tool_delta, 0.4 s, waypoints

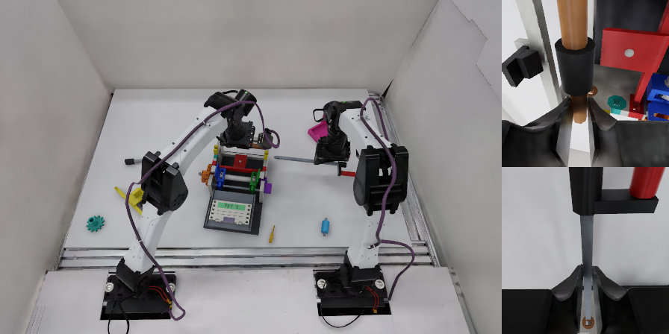R 229 861 557, 5 100 -1, -14 0 -99, 9. L -67 810 595, 13 96 24, -14 26 -96, 17. Camera 946, 0 85 53, 100 0 0

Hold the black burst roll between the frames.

R497500500500500499491 L500501504500500500483
